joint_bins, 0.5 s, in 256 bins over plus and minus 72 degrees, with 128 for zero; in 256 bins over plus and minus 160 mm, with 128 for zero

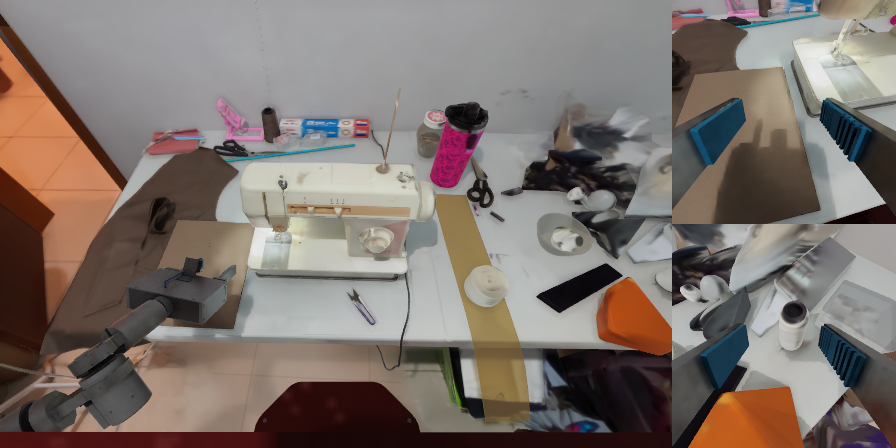R joints 133 -9 9 85 17 -33 -81, 380 -777 144, 57 -46 -68, -64 -77 -2, 66. L joints -73 -66 140 -124 37 58 -52, 396 268 109, 77 -17 -61, -21 -98 1, 69. Torso joints 203. Base. Camera 59 1 732, 59 0 -81, 0 -100 0

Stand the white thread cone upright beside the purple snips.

133 125 125 117 138 132 117 229 128 128 128 128 128 128 128 243 128 128 128 128
